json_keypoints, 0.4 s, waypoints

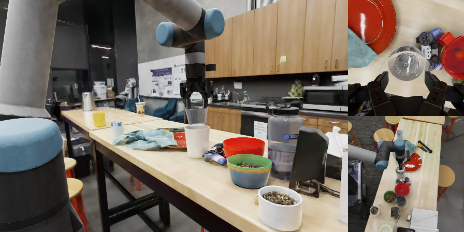R 583 31 202, -1 0 -100, 0 -100 0, 63. Camera -105 -403 291, 77 61 -15, 62 -79 -5
{"arm": {"points": [583.3, 30.4, 321.9, 582.6, 72.1, 202.0, 582.6, -10.6, 201.8]}}

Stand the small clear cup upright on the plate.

{"arm": {"points": [582.3, 30.7, 351.7, 582.4, 72.2, 231.8, 582.4, -10.7, 231.7]}}
